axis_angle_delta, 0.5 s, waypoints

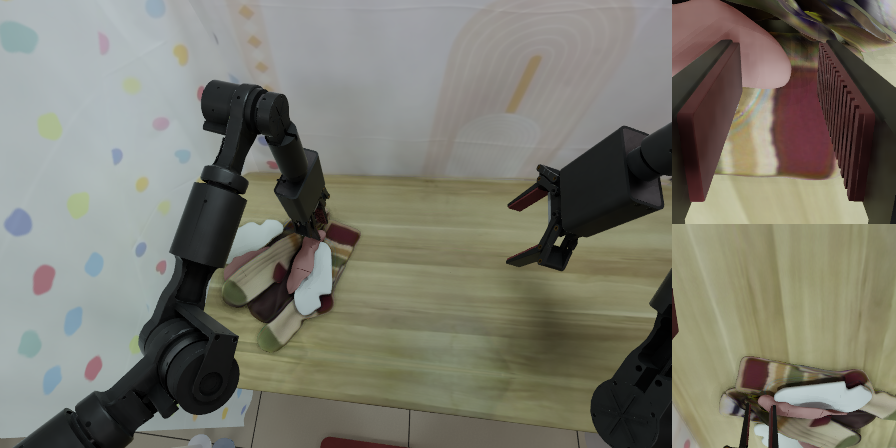R 526 -158 215, 3 35 -94, -100 8 0, 86. L 597 186 49, 2 -1 -100, 96 -27 2, 31. Camera 246 18 807, 42 15 -89, 12 -99 -11

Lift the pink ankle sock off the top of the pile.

right position: 0.0 0.0 0.0; rotation: -0.59 0.80 0.12 0.3
left position: 0.0 0.0 -0.3; rotation: -0.93 -0.35 -0.09 0.1; gripper: 3.2
